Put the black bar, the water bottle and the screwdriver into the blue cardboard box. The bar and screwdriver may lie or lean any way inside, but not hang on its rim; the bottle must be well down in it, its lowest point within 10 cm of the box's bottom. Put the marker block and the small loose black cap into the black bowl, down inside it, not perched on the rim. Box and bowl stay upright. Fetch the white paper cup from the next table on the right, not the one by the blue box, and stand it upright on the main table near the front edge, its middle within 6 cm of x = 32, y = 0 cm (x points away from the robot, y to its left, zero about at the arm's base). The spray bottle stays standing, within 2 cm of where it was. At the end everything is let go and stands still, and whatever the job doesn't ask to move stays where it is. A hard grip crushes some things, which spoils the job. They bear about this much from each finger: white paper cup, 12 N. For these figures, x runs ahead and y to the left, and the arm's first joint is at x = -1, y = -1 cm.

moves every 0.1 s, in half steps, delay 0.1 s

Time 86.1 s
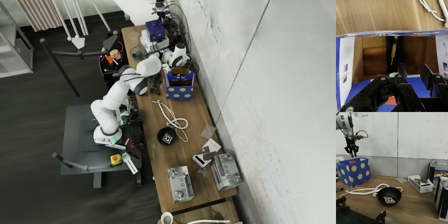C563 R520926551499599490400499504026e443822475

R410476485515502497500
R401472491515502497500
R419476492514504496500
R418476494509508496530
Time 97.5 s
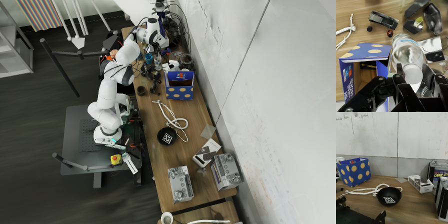C563 R480888587505600499504500600030e422809480

R573438470503552511490
R567446460503550511490
R545460466503538511490
R538468455503536511490
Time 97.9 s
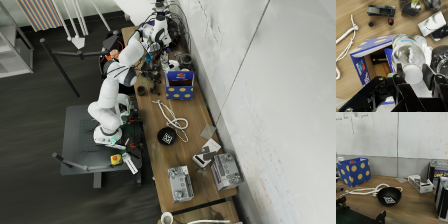C563 R492882582504600499527500596030e425812481

R536474447503536511490
R528478447502532508490
R529482434502534508490
R525484424504536509490
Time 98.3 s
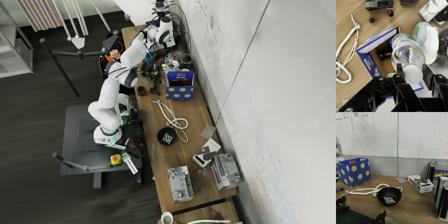C563 R501882576504600499544499590030e427812479

R521484420504534509490
R521490413504536509490
R522492411507536508490
R519496416507534508490
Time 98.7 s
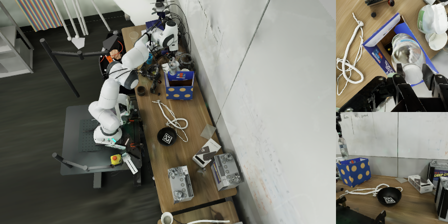C563 R509882566503600497560500580030e429811476

R511520425508530507490
R502540437508526507490
R495560444506522506490
R485542459505514507490
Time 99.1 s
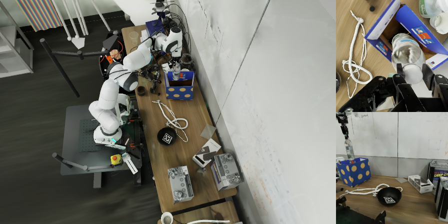C563 R516888557503600497571500570030e430809473

R477548473506508506490
R474552485508504507490
R474566489508502507490
R475554490508502507490
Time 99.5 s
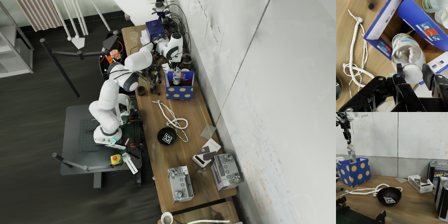C563 R517898554503600497574500567030e430809473

R477560491506502506490
R481566493506502506490
R482576494506502506490
R483556493506502506490
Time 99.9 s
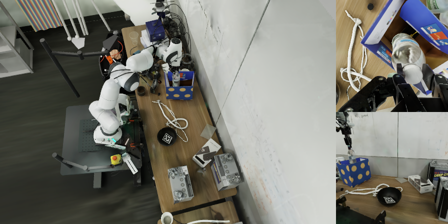C563 R516910553502600497574500567030e431810474

R485560494506502506490
R485562494506502506490
R487572495507502504490
R487578495506502506490
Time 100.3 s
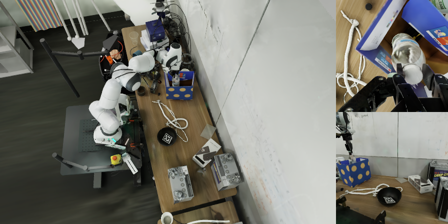C563 R515922553502600497574500567030e434813476

R487576495506502506490
R487564495506502506490
R489548496507502504490
R489522496507502504490
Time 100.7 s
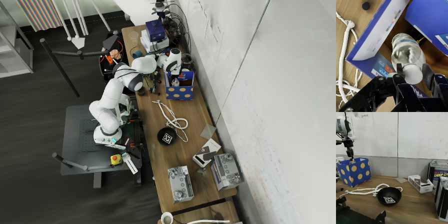C563 R515935553502600497574501567030e436818478

R489514496506502506490
R489508496506502506490
R489508496506502506490
R488508497506502506490
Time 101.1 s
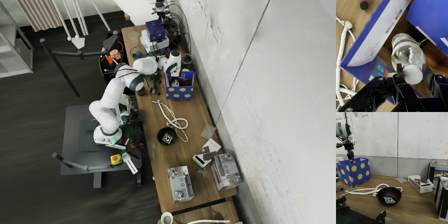C563 R515940553502600497574500567030e438820479

R488508497506502506490
R488508497506502506490
R488506497507502504490
R489504498507502504490
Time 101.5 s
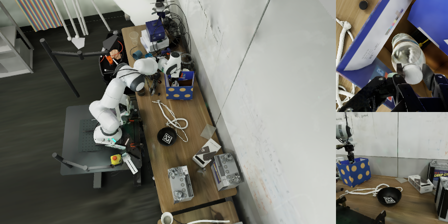C563 R515943553502600497574500567030e438821480

R489498496506502506490
R487498495504502505490
R487498495504502505515
R487498495504502505515
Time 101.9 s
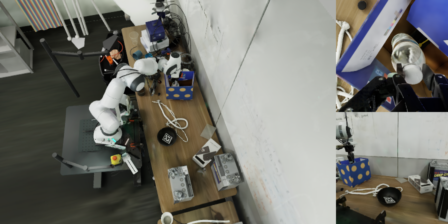C563 R515944553502600498574500567030e439821480

R487498495504502505515
R487496495504502505509
R488492497506502506500
R489490498504502505500
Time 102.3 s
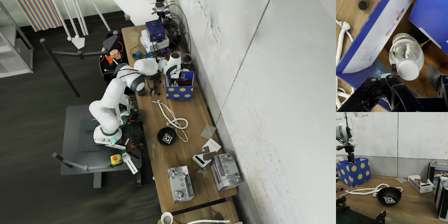C563 R515945552502600498575500567046e439822480

R491488499
R492488498
R492488498
R495492497
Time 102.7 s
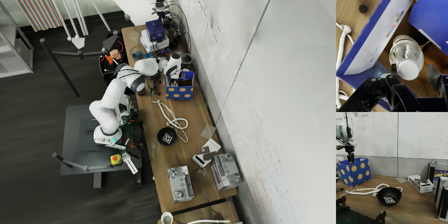C563 R514944553500600500576500566046e439821479

R497496498
hold
hold
hold
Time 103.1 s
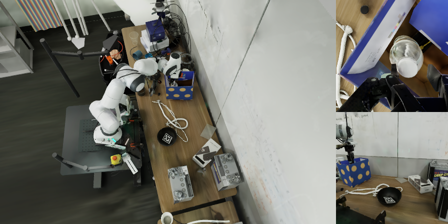C563 R514943552500600500575500566046e439820479

hold
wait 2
R501472498
R500442500
R467416497500492500500
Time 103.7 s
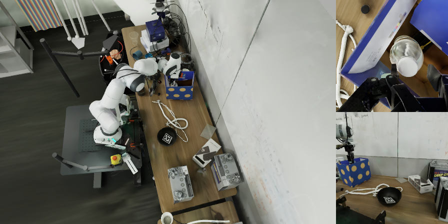C563 R513943552500600500575500566046e438819478

R435400497498486499500
R407418493498480499500
R392442486498478496500
R389462480494478494500
